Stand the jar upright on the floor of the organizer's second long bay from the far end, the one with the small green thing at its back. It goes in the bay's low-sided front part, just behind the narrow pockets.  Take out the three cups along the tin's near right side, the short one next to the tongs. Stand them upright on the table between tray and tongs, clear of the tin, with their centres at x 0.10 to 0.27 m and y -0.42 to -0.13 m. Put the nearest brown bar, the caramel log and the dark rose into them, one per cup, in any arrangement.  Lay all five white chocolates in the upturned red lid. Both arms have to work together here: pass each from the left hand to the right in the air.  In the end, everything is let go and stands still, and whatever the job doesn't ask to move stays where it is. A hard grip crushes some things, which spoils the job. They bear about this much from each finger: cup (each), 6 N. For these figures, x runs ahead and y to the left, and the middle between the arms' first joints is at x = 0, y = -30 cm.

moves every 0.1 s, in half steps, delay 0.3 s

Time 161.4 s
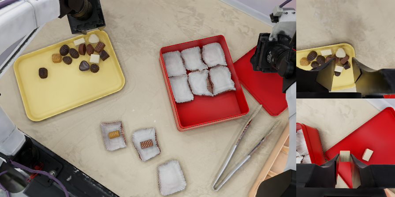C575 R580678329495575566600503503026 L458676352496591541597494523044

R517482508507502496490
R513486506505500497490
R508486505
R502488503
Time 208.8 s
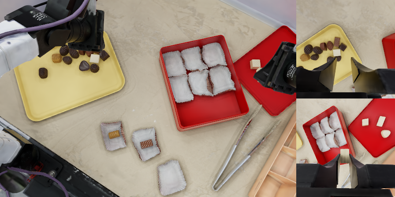C575 R570652305486578561596526489020 L463669335518586548598489483038

R565540539519492467490 L481500500499496506500
R554546541515496474490 L481502500498496504500
R543554539512498481490 L480504498498496504500
R537558536507498489490 L483504499
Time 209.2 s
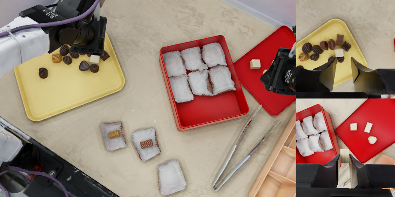C575 R577660308495576564599510496020 L462675335513589543599494484038

R529556527502500492490 L489502497
R526558519 L495502496
R524552516 L498502497
R521550515
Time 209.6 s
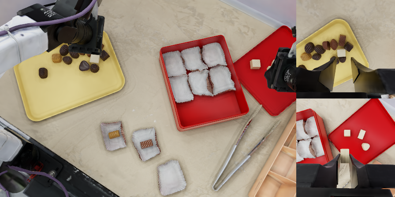C575 R582664312499572569600503498020 L460675335511590543599495486038

R522552512
R521554511
R520552509
R521550511
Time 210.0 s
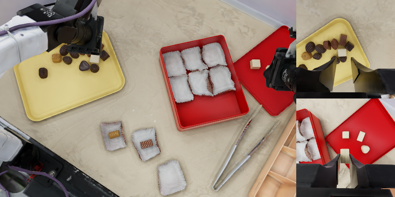C575 R583668314500572570600502498020 L459675335510590542599496486038

R520548509
R520544506
R519538504
R518534503
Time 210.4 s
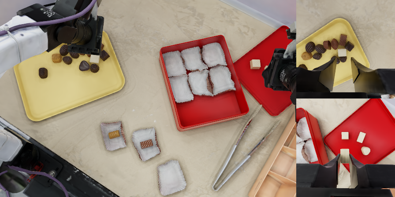C575 R583671315500572570600502498020 L459675335510590542599496486038

R515534502
R515534502
R513532501
R509522499
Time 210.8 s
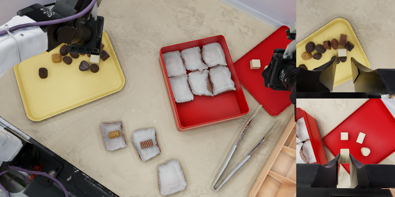C575 R584672315500571570600502498020 L459675335510590542599496486038

R504506500
R501494502
R499492503
R498494501
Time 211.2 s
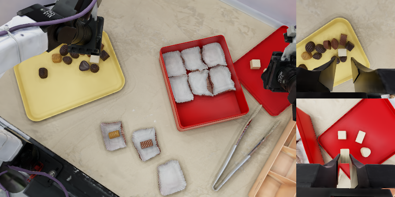C575 R585677315501573568600501498020 L459676335510590542599496486038

R498494501
R498494501
R498494501
R498494501
R500494500
R498494501
R498494501
R500494500
R500494500
R500494500
R500496500
R500494500
R500496500
R500496500
R500512500 L499518498495498503500
R503530501 L498534497490498506500
R503530501 L498536497490498506500
R502538499 L497544495488498507500
R502542499 L497546495488498507500
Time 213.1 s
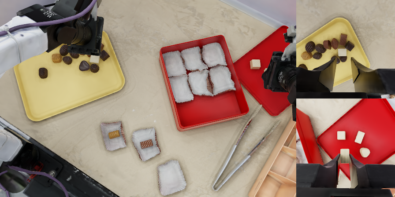C575 R586677315501573569600501498020 L459676335510590542599496486038

R502544499 L496546493488498507500
R502544499 L496546493486498509500
R503540501 L496538493488498507500
R502542499 L496534493490498506500
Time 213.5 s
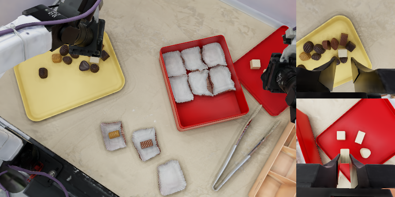C575 R586679315501572569600500498020 L459679334508592539599497486038

R502548499 L496532493490498506500
R501552494 L496530493492498505500
R501554494 L496534493490498506500
R501554494 L493536493490498506500
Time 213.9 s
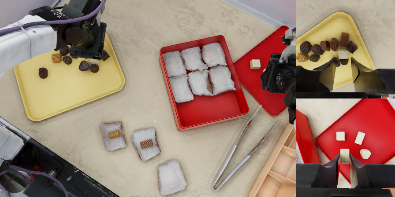C575 R586679316502571570600500498020 L459683333506593536599499486038

R502550496 L496532493490498506500
R500546496 L496528493492498505500
R501544494 L497522495493498504500
R501542494 L497520495493498504500
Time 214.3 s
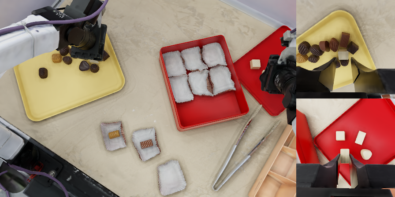C575 R586681316502571570600500498020 L458685333505594534599500486038

R501540494 L495520496493498504500
R501540494 L497520495493498504500
R500538493 L498516497495498503500
R498526494 L499508498
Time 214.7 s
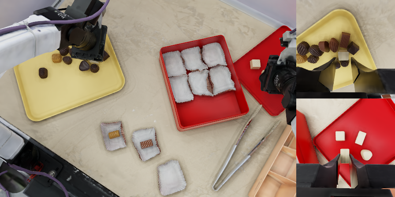C575 R586682316502571570600500498020 L458686333504594533599500486038

R499508498
R500492504
R500490504
R499492503
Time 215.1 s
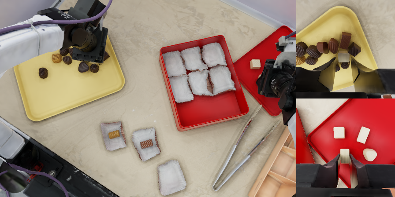C575 R586688315501573568600501497020 L458688332503595531599501486038

R499492503
R499492503
R499492503
R499492503
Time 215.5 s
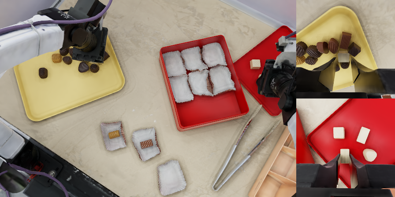C575 R586688315501573568600501497020 L458688332503595531599501487038

R499492503
R499492503
R499492503
R499494503
R499492503
R499494503
R499494503
R499494503
R498494501
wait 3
R499498498500498500515 L500498500500500500483
R499498498500498500515 L501498502500500500483
R499498498500500500513 L501498502500500500488
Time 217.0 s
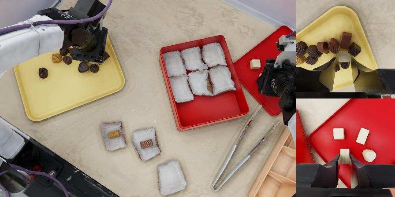C575 R586687315502573569600501497020 L458688332503595531599501487038

L501500502500500500494
L500502500500500500494
L500502500500500500494
L500500500500500500504
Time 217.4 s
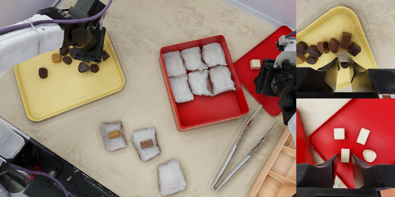C575 R586687315501573569600501498034 L458688332503595531599502487027

R497468492 L500470500
R494438490 L500438500
R490408485 L503412501503500498500
R489388486 L504398495504502495500
R479392485500502507537 L509400480507504489500
R467414481493504516537 L516408469508506483500
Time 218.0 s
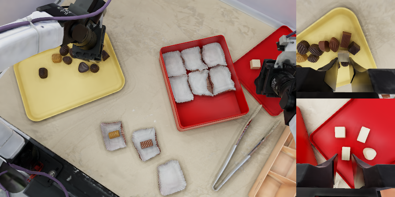C575 R585685314501574568600501498034 L458684333502595530599502487027

R449444475485508528526 L529426456511510472500
R436470470478510540500 L542436450513514464500
R422482466474512549500 L556448443516518457500
R410484467473514555500 L564458443517520452500
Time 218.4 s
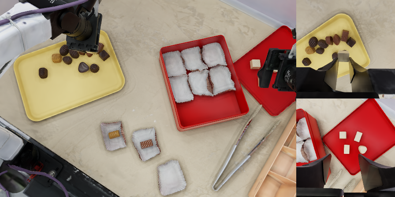C575 R585666313501571570600502497070 L459671333506594535599499487027

R403488466472514558500 L571460448521522447500
R402492468470514561500 L577456454521522444500
R402496468470514561500 L579452457525522442500
R403496469468514562500 L583446459525522439500
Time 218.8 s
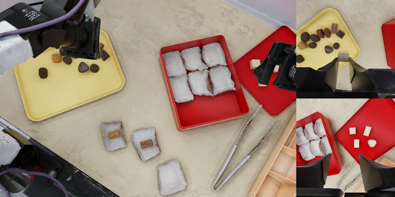C575 R577659310491575565598520491070 L464664325523589540597485480027

R403504469467514561500 L582446458525524439500
R403504469466514562500 L582442458525524439500
R402504472466514562500 L584438457527524438500
R403500474466514562500 L584436457527524438500
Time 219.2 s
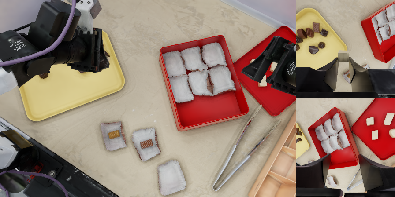C575 R566653307476576560589542482070 L471659317545577545589466470027

R404496475468514562500 L581434456529524437500
R405492477468514562500 L579428457529524437500
R406488474468514562500 L578426455529524437500
R405484470468514562500 L576420452530524436500
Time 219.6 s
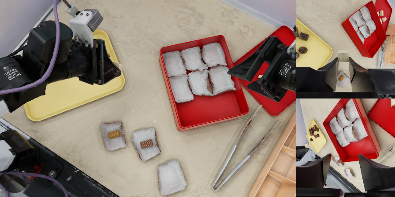C575 R554650303461575554575560471070 L480655310565560547576451458027

R404476468470514561500 L573418451532524435500
R405464473475514561500 L570414449532522435500
R406456479478514559500 L568408450533522432500
R409456484479514561500 L563406451533522432500
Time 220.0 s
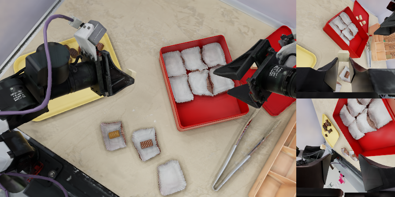C575 R543649300446569548554572457070 L490651304580540545560440447027

R433468491484510546500 L544422468525514446500
R441472492484508543500 L536424470525512449500
R446476494487508539500 L531422471524510452500
R446480489487508539500 L531430466522512453500
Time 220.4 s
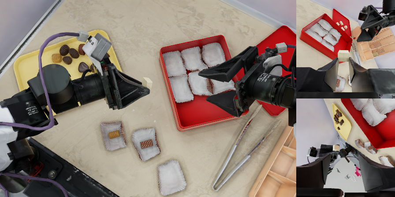C575 R532644296433559546532578446070 L499645296591516538538434435027

R454482491490504530500 L518446472519510462500
R460480497493502526500 L503450482514504470500
R466482498493502523500 L494456487511502476500
R465492494491502523500 L493464488510502482500
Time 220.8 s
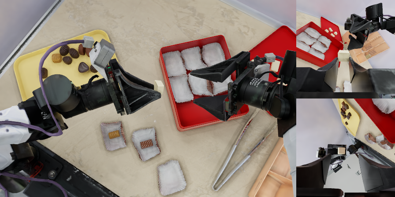C575 R525641294427551546516578439070 L506640293594499534525434429027

R466494491491502523500 L493474488508504486500
R467492492492500521500 L493480488507504489500
R469492491492500521500 L493482488505504490500
R470492493493500519500 L496482490505502492500
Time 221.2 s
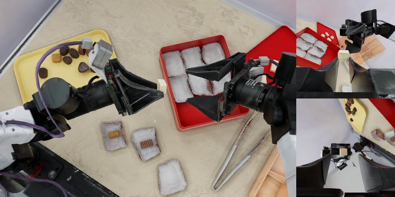C575 R522638294424546547508578438070 L506637292594491533520435427027

R472496494493500516500 L497484492503502493500
R478498495496498512500 L498488494
R482500495496498509500 L499494498
R487504494495496508500
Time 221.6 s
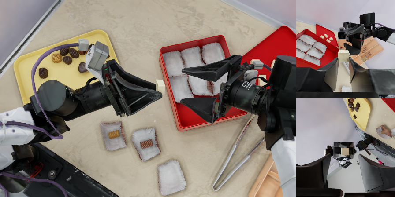C575 R519637294422541548501576436070 L506635292594488533518435426027

R486508492494496506500 L500506500
R486508492496496505500 L500506500
R489508493496496505500 L500506500
R492508495 L500504500
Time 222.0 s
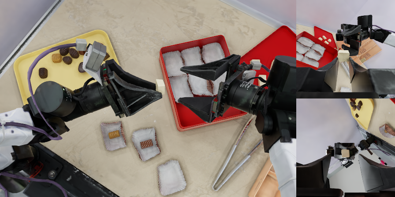C575 R518636294422540548499576436070 L505633291593485532516436425027

R497504499 L500504500
L500504500
R501504502 L500504500
R500506500 L500504500
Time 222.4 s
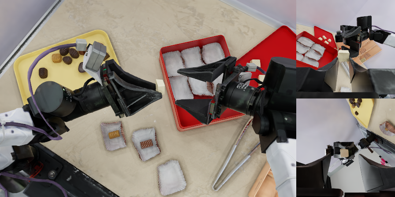C575 R517636293420539546498575434070 L505634291593485532516436425027

R500506500 L500504500
R500506500 L502504499
L502506499
L502504499
hold
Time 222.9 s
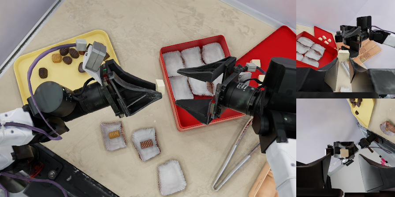C575 R517636293420538546498576434070 L505634291593485532516436425027

hold
hold
hold
hold
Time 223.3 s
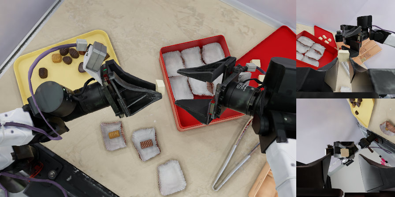C575 R517636293420538546498576434070 L505634291594486532516436425027

L514496503
L527494505
L527494505
L533486508
L531476511506498494500
L534474512505496492500
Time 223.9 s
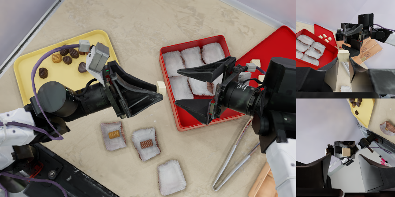C575 R517636293420538546498575434070 L507636290594488532517435426027

L530472514506496491500
L526468512505494490500
L524466511507494489500
L524468511507494489500
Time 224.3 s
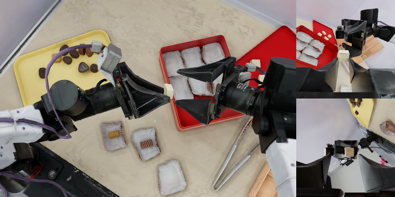C575 R517636293420538546498575434070 L511638290595491530517434426027

L524470511507494489500
L520468513507494489500
L515464512509494487500
L510462512509494487500
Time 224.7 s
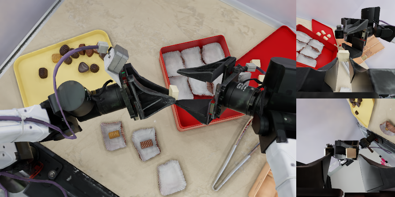C575 R517636293420538546498575434070 L513639290595492530517434427027

L507462512509494487500
L507464512508494490500
L507466512508494490500
L506470510506496491500
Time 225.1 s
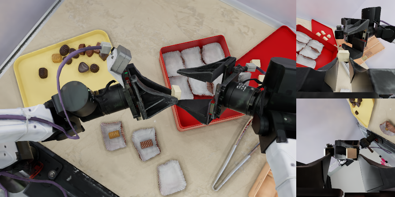C575 R517636293420538546498575434070 L514639290595491530517434427027

L504482507506496494500
L502494503
hold
hold
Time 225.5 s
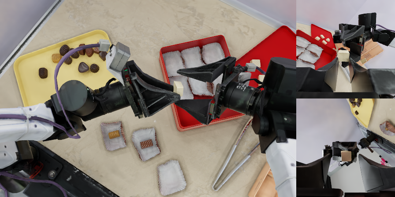C575 R517636293420538546498575434070 L515635291594487531516435426027

hold
hold
R501500502500500500460
R501500502500500500460
